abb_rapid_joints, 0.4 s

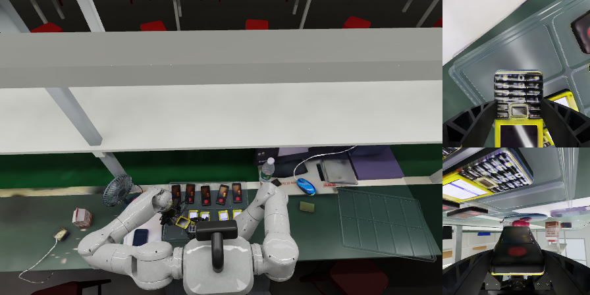R joints -22 -78 -54 -108 -118 30 55, 246 150 102, 47 81 -35, -86 51 2, 55. L joints 59 -26 -35 -112 -164 -11 79, 284 215 83, -11 -15 -98, 86 -50 -2, 55. Camera -135 3 1391, 55 -4 -83, -6 -100 1
T_ROB_R: MoveAbsJ [-22.2,-78.0,-53.5,-108.2,-118.0,29.7,54.7], vmax, fine, tool0;
T_ROB_R: g_MoveTo 55.0;
T_ROB_L: MoveAbsJ [59.1,-26.2,-35.1,-112.3,-164.0,-10.9,78.5], vmax, fine, tool0;
T_ROB_L: g_MoveTo 54.8;

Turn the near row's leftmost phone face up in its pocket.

T_ROB_R: MoveAbsJ [-22.3,-77.8,-53.7,-108.2,-118.7,30.2,54.8], vmax, fine, tool0;
T_ROB_R: g_MoveTo 79.9;
T_ROB_L: MoveAbsJ [59.1,-26.2,-35.1,-112.4,-164.0,-11.0,78.5], vmax, fine, tool0;
T_ROB_L: g_MoveTo 43.5;
